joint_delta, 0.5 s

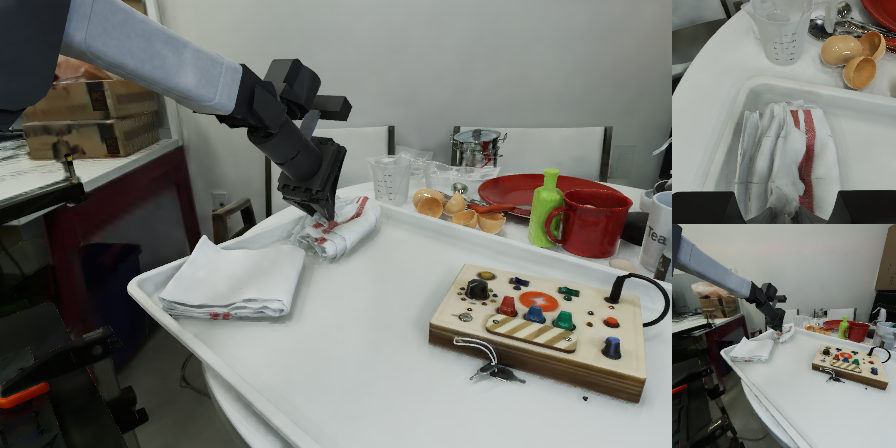R joints 14 141 114 -16 -1 -1, 598 154 58, 70 20 -69, 27 -96 -1, 21. Camera 191 -365 324, 59 71 -39, 75 -66 -5

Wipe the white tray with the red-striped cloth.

R499502506501497497479
